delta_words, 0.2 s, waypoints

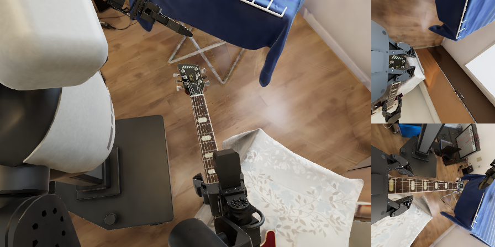R 79 706 84, -8 86 50, 98 -1 18, 69. L 12 713 544, 89 31 -34, 2 -77 -64, 27. Camera 749, 0 95 31, 100 0 0

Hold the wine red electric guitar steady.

R down 3 tipnear 1 close 1 L right 0 tipaway 0 close 1
